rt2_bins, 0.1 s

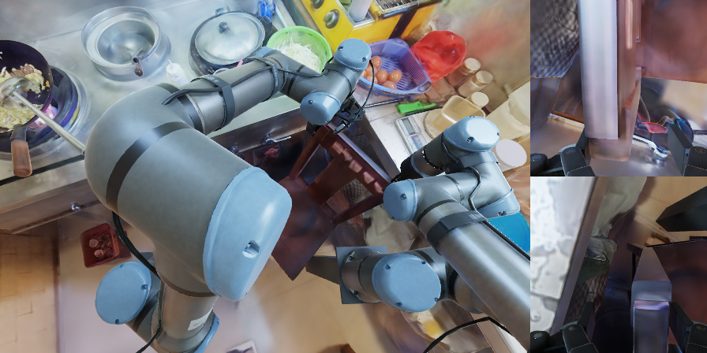R 265 -411 80, -4 -3 -100, -63 77 0, 65. L 474 -198 80, 0 -1 -100, -64 77 0, 65. Camera 68 12 765, 32 -2 -95, -3 -100 2

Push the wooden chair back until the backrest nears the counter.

0 127 130 127 128 128 128 68 131 126 127 128 128 129 68
